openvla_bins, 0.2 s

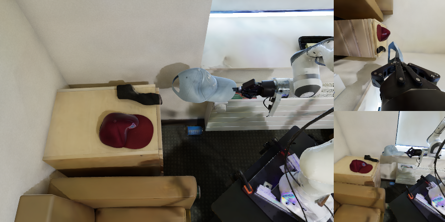R 303 -93 1159, -99 3 14, -14 -49 -86, 1. Camera 1196, 0 -46 -89

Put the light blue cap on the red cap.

112 134 125 128 125 125 0
